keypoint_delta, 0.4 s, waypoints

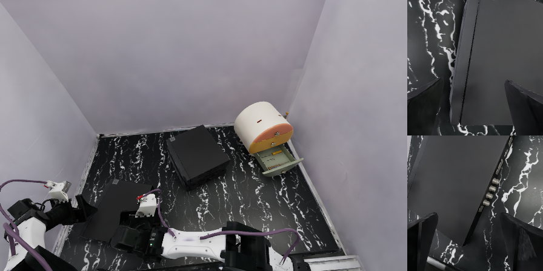R -277 757 230, -44 51 74, 88 42 23, 83. L -500 765 278, 21 65 73, 96 -28 -3, 84. Camera 873, -2 76 65, 100 3 0

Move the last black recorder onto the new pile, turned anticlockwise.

R479506491508489516517497504 L500500500504498500495501500
